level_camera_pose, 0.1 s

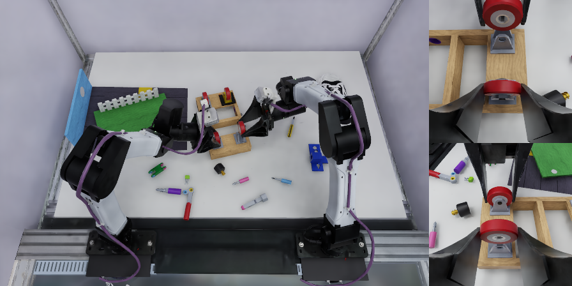R 75 849 524, -96 15 -24, -24 1 97, 45. L -12 878 503, 90 38 22, 24 0 -97, 46. Camera 955, -2 88 48, 100 2 0
R519712381404515476476501597045 L497719376590538522524500403046

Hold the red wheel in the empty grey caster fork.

R518712381404515476475500597034 L497719376590538522524500403034
